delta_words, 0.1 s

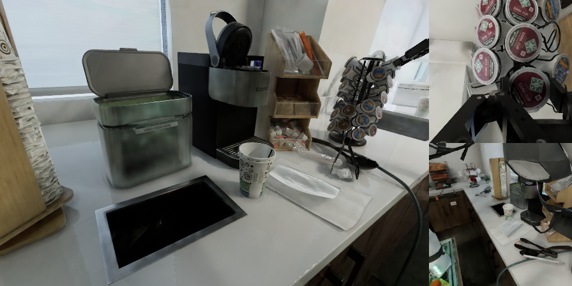R 648 14 776, -43 69 58, -80 2 -60, 49. Camera 340, 2 41 91, 100 -5 0

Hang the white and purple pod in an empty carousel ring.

R down 7 away 4 tipnear 1 ccw 1 close 41
